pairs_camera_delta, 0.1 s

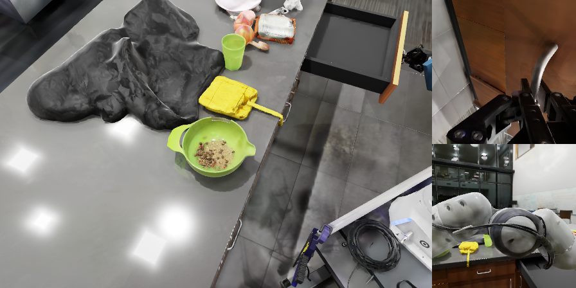R 834 -386 1238, -47 -32 82, -53 -65 -55, 10. Camera 763, -1 -52 -86

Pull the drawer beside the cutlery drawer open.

position x=+1 y=+1 z=-3 rotation rx=+1.0 ry=-1.7 rz=-1.5 grip=-10
